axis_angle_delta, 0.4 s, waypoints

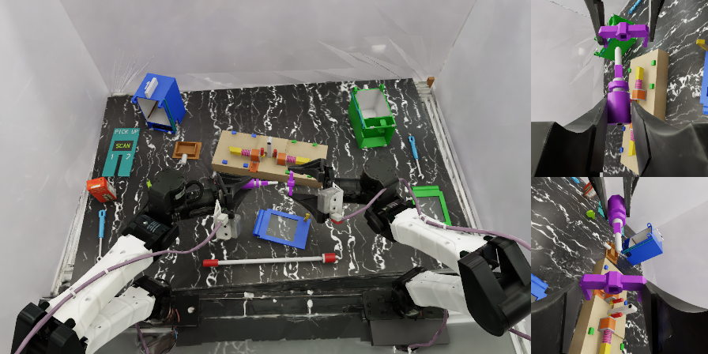R 239 -36 227, 10 99 -4, 62 -3 79, 62. L 228 71 242, 28 -94 -17, -52 -1 -85, 22. Camera -184 18 967, 51 1 -86, -2 -100 -3

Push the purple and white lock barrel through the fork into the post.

right position: -0.5 1.1 1.3; rotation: -0.04 -0.68 0.73 9.3; gripper: 4.9
left position: 0.0 0.1 0.0; rotation: 0.77 0.44 -0.46 0.4; gripper: 0.8
